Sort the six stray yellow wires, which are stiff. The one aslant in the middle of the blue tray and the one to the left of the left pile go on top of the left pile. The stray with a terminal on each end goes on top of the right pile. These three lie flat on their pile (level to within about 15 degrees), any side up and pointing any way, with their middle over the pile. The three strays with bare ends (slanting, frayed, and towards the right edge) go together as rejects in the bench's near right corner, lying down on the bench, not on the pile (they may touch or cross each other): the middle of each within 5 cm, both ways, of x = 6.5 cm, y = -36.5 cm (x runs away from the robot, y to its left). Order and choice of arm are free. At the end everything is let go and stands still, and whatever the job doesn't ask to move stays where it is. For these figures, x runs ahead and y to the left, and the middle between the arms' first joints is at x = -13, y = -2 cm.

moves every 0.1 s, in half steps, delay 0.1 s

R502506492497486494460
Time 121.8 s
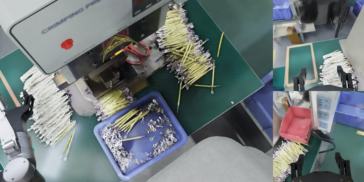C576 R551729389431557546556500583073e612713285 L418731300467555577591497542073e463724181

R502512483493470487460
R508514481493466485460
R510516478493468485470e557432542
R508516477495468484482e558428541
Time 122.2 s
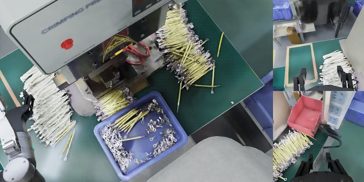C576 R551731385428564526535501594018e618705291 L418731300467555577591497542073e463724181

R516526475495466479493
R510524474494466481500
R509518480498466483500
R508516477501466482500e517440539
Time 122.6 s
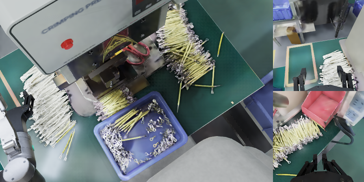C576 R554736379432573509513501599012e624695298 L418731300467555577591497542073e463724181

R508516477501468482500e517434539
R514520478502466480500
R511518476501466482500
R509514480502466483500e501440535
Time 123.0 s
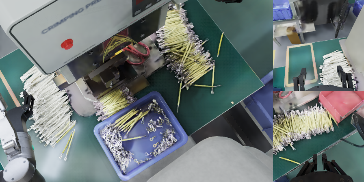C576 R555740373443582491485500599012e626683306 L418731300467555577591497542073e463724181

R510514478505466482500
R511514481508468481500
R508514477507466483500
R508514477507464483500
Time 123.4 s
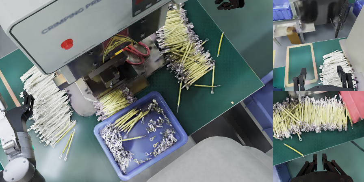C576 R557744368457589482461500592012e625674312 L418731300467555577591497542073e463724181

R507512479509466484500
R507512479510466485500
R506512476509464487500
R506514476509464487500
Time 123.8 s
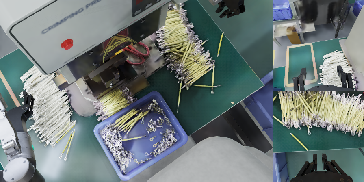C576 R559747364470593479442500581012e624670314 L418731300467555577591497542073e463724181

R506514476511466488500
R504514475513466489500
R504514475513466489500
R505516473512466491500
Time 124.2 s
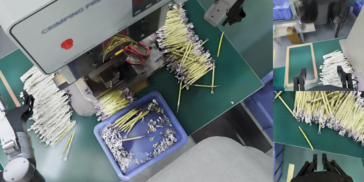C576 R561751359485597482423500564012e624668315 L418731300467555577591497542073e463724181

R505516473511466492500
R505512482507480495500e504482500
R504510484506484497500e504480500
R506504489509482496500
